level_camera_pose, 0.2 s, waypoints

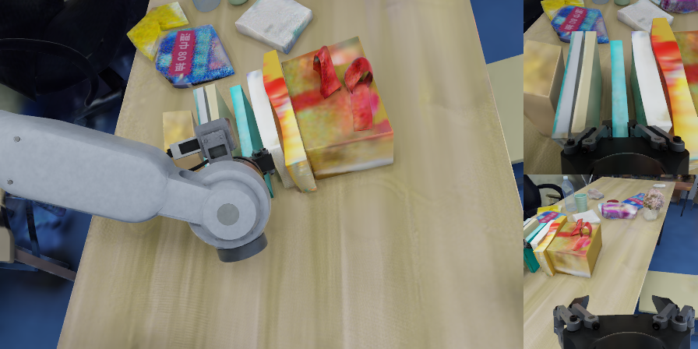R 249 450 150, -26 58 77, 95 1 31, 90. L -182 609 378, -12 74 66, 98 0 19, 18. Camera 710, -23 85 47, 97 26 0
R562613287474558577595501531090 L454652345488574566598500519018

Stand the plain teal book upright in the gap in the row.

L454654344487574566598500519000
